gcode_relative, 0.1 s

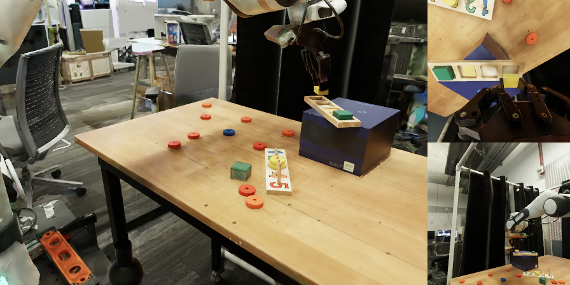R 796 -63 176, 25 -17 -96, 54 84 0, 31. Camera 12 -583 397, 58 71 -40, 78 -63 0

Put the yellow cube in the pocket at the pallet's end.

G91 G1 X0.0 Y0.0 Z0.0 A0.0 B0.0 C0.0 S0.1
